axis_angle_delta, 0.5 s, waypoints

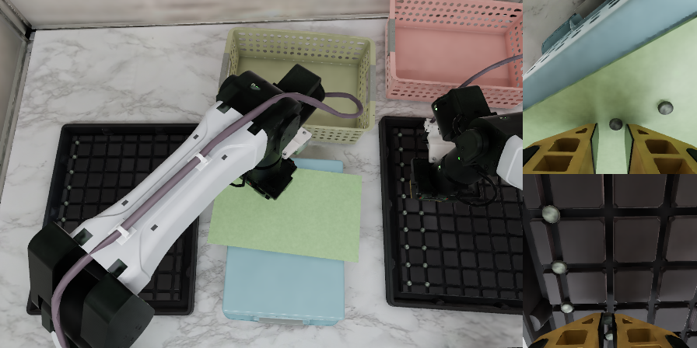R 318 -265 41, -1 0 -100, -8 -100 0, 7. L 329 36 102, -2 2 -100, -64 -77 0, 18. Camera 145 32 694, 32 0 -95, -3 -100 -1

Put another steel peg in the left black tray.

right position: -0.2 -0.2 -0.7; rotation: -0.03 0.59 0.80 0.3; gripper: 0.3
left position: -0.1 -0.2 -0.3; rotation: -0.67 -0.73 0.15 1.0; gripper: 1.8
